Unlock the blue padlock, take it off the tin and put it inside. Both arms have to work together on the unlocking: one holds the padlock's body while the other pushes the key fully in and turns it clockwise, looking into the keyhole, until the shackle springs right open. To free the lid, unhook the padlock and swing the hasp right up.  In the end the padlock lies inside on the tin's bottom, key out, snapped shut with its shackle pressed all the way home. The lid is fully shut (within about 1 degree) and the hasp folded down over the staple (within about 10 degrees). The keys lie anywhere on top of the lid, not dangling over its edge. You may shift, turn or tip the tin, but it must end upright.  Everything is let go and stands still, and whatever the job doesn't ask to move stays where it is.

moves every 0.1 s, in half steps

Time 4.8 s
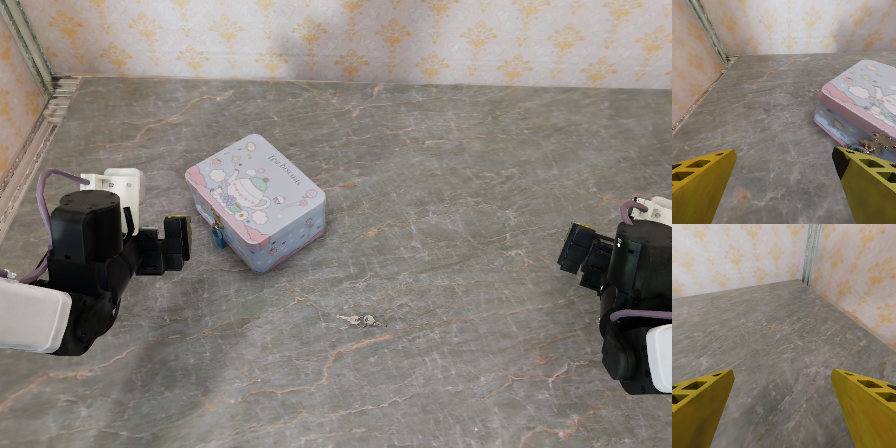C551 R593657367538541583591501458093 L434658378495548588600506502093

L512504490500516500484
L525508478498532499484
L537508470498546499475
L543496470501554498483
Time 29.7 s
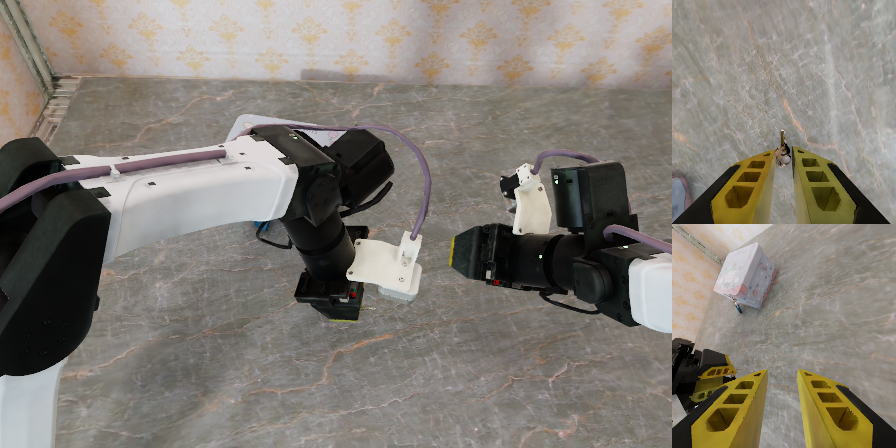C551 R537652359442564551580556520027 L506662346530595492477499403014

R448490424452498548494 L517482495486508454500
R446494418451496546494 L517482493486508454500
R445502414449494545494 L518488490489510464500
R448506418449494545500 L520492492494510473500
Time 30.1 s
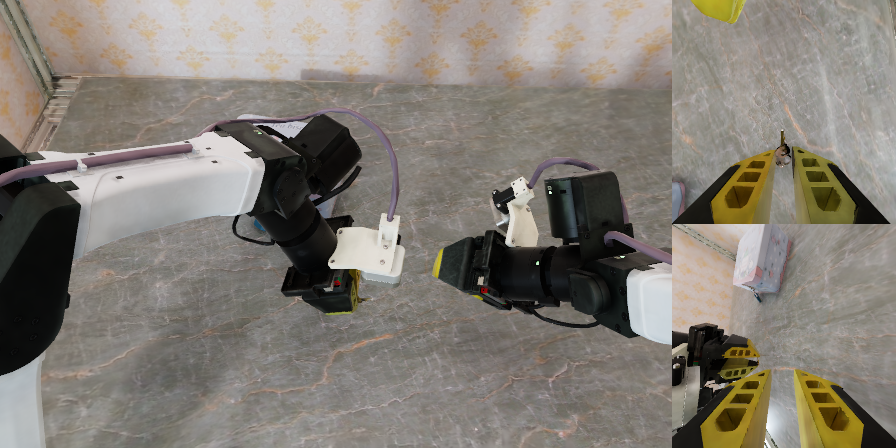C551 R530652350429559539567574509019 L506659347544589488478498403014

R462504436460496533500 L520498490496510480500
R463502455468498531500 L515502487495508485500
R462500470473498529500 L511502488495508489500
R461506476475496527500 L510502491495506489500
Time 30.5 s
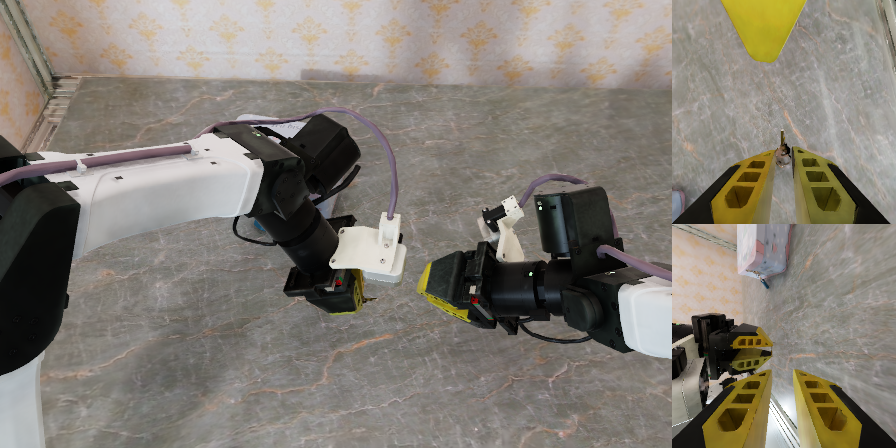C551 R524652346421553532556583499018 L507659346547587487476499403014

R467514481475496522500 L508502491497506490500
R472518483476496518500 L505504494498504494500
R476516484479496515500
R479516486481496514500
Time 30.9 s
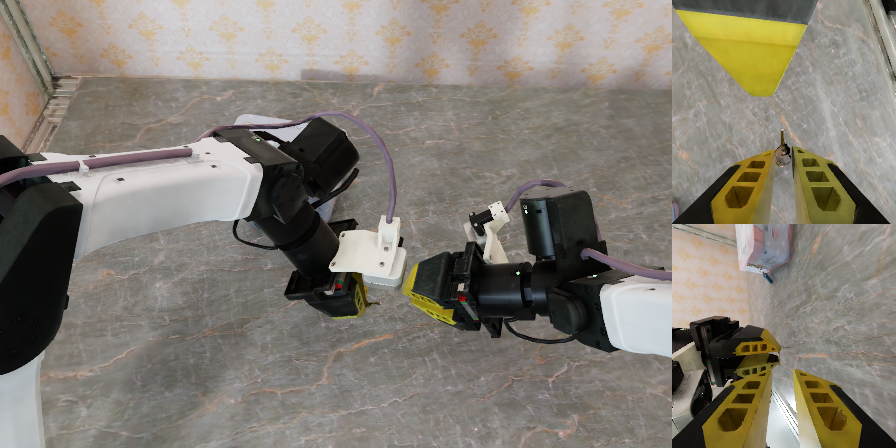C551 R521653346418550528550586494018 L508659345550585485473498404014

R479516486483496513500
R479516486483496512500
R483514484485496511500
R490514482486496508500
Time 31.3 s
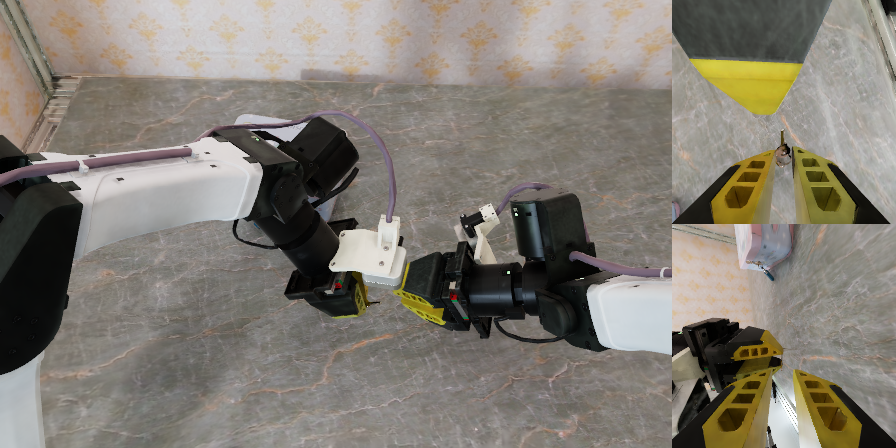C551 R518654346416547526546588491018 L508659345550585485473498404014

R495512483487498506500
R496512480489496503500
R498514480488496502500
R498516480488496502500
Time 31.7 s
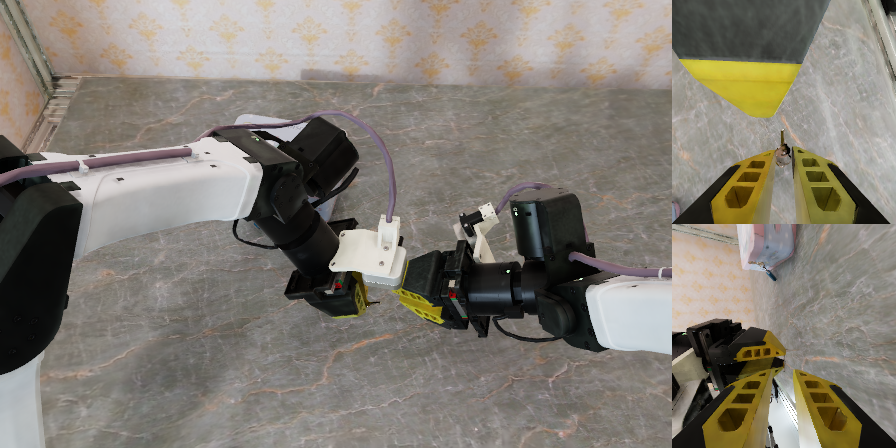C551 R518653346415546526545589491018 L508659345550585485473498404014

R501516481488496502500
R500514485490498501500
R499508490494498500500
R500504494
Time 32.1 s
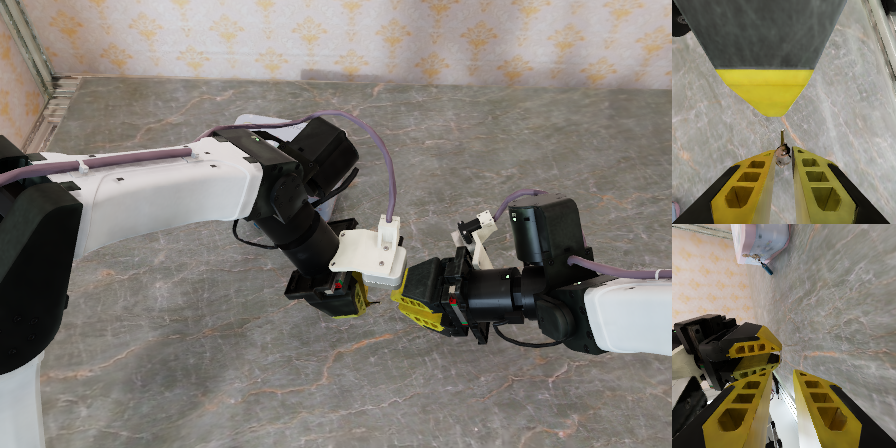C551 R517655345414546523544589488018 L508659345550585485473498404014

R501504496
R503504497
R501502498
hold
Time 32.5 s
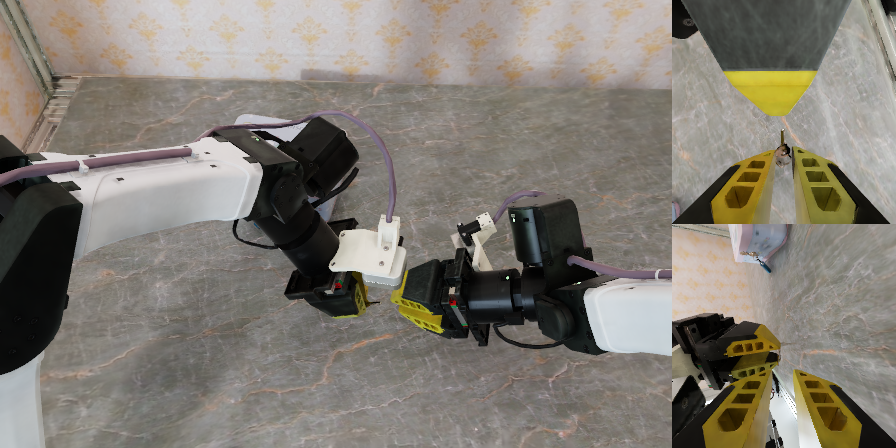C551 R517655344414546522545589487018 L508659345550585485473498404014

hold
hold
hold
hold
R494496502502500501495
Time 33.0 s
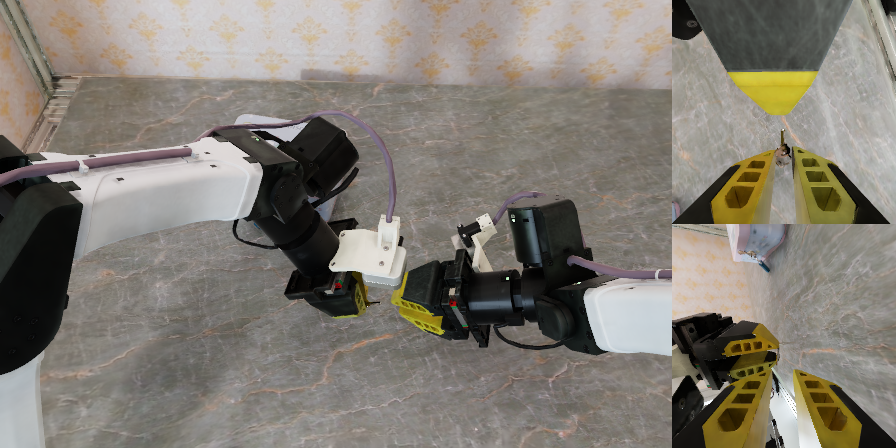C551 R517655344414547522545588487017 L508659345550585485473498404014

R488494502502500501495
R486494502
R485494507
R485496513
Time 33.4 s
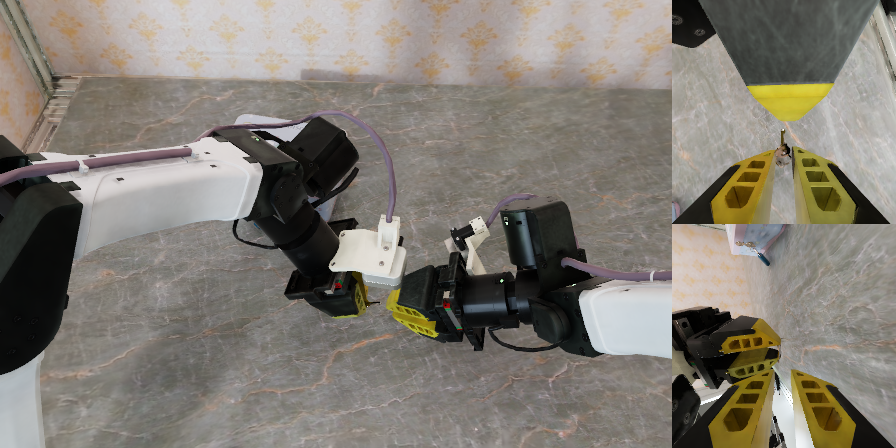C551 R515655342414547520545588486014 L508659345550585485473498404014

R486496517504504501500
R491496519506506500500
R496492522508506500500
R499490523510506499500
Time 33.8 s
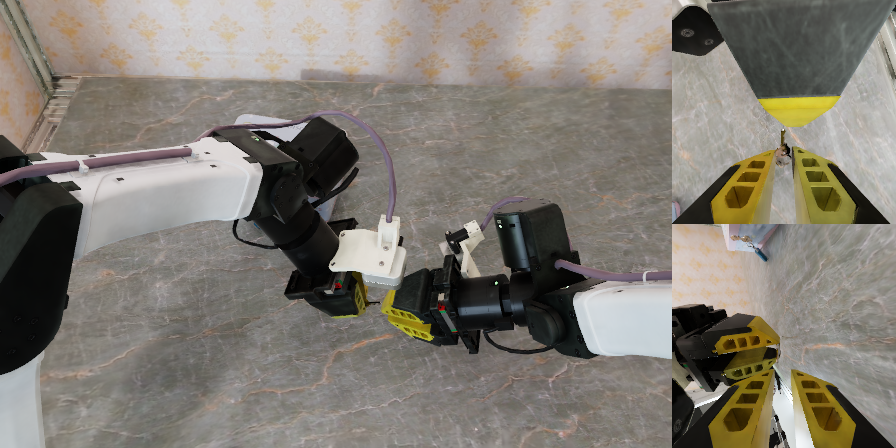C551 R514656342414547519545588484014 L508659345550585485473499404014

R498490521510506499500
R498490521510506499500
R498490520508504500500
R498492515506502500500
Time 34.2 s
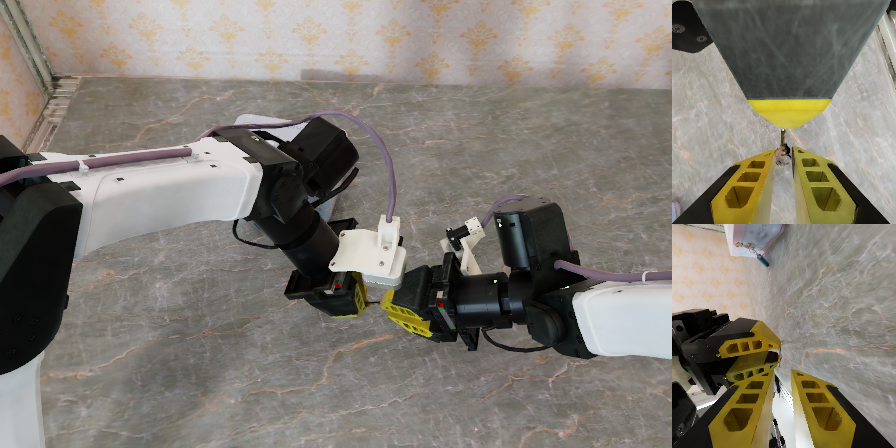C551 R514656343414547521545588486014 L508659345550585485473499404014

R497492511
R498494509
R498494507
hold
